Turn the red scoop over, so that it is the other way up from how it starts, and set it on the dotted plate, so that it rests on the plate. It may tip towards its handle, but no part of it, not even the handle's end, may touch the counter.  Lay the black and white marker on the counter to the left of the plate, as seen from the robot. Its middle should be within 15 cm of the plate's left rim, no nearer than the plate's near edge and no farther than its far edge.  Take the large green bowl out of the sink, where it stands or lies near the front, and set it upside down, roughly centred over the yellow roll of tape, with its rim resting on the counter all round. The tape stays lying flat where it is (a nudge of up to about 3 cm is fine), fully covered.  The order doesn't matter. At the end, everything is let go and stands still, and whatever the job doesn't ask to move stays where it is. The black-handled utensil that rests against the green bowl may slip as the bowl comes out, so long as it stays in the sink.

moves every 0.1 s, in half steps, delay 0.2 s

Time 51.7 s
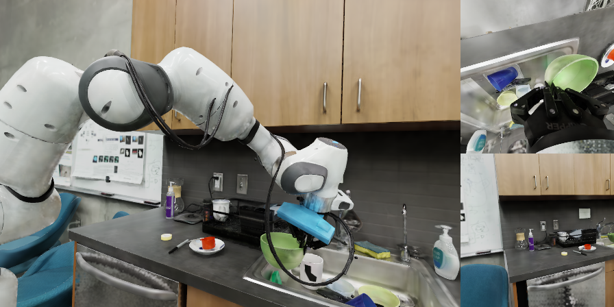C499 R555569420496591540426470560006e454473346

R504500502
R504500502
R504500502
R504500502
R504500502
R504500502
R504500502
R504500502
R504500502
R491498509497498494495
R479496514495496490495
R447488531486490479495
R418480544479484470495
R379470556468478457495
R353460561459474448495
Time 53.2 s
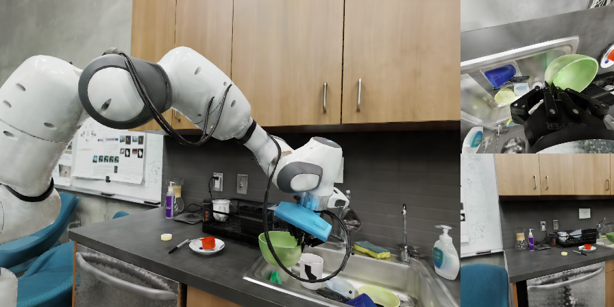C499 R553568424498592540423473558006e452471348

R343452560456476442495
R345444556458478440495
R356432552463478435495
R371424553467478431495
R383418556471478431495
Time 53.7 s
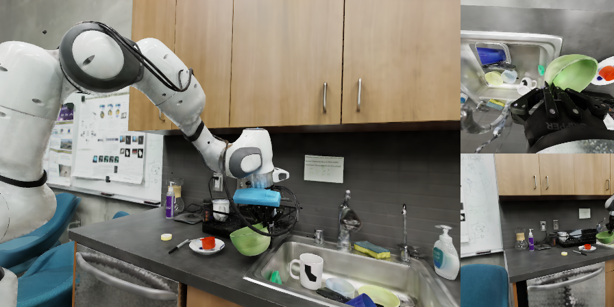C499 R527560444524595521410514541006e430456358

R390416561475476432495
R390414569479476432495
R393412575481474432495
R389420577481474434495
R389424575481474434495
